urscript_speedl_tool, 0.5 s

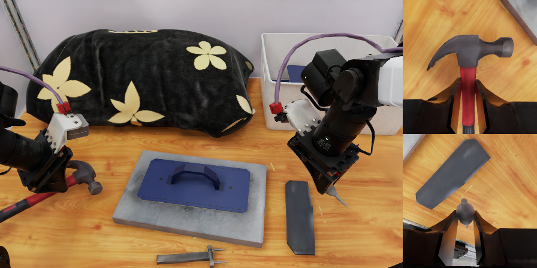R 227 457 369, -8 97 21, 78 -7 62, 23. L -298 488 402, 43 82 38, 60 6 -80, 22. Camera 549, -1 67 75, 100 2 0

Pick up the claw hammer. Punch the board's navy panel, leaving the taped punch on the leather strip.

speedl(in_tool([-0.046, 0.026, 0.060, 0.05, -0.24, -0.06]), a=5) # right
rq_move(255) # right
speedl(in_tool([-0.015, 0.000, 0.020, 0.00, 0.00, -0.01]), a=5) # left
rq_move(255) # left
